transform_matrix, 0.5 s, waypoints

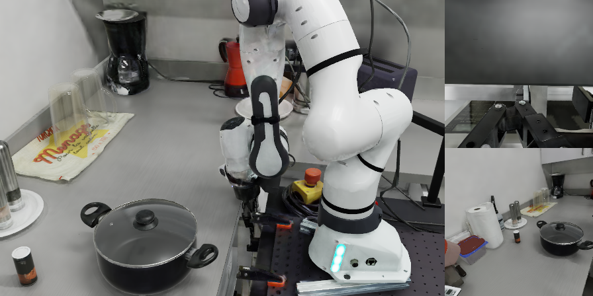R 219 -223 -53, -21 2 -98, 0 100 2, 51. Camera 112 862 834, 16 -85 -50, -98 -18 0
matrix: -0.977 0.002 -0.214 0.219 -0.003 1.000 0.024 -0.223 0.214 0.024 -0.977 -0.053; gripper: 0.051

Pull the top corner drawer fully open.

matrix: -0.978 0.008 -0.210 0.221 0.005 1.000 0.015 -0.202 0.211 0.014 -0.977 -0.049; gripper: 0.050
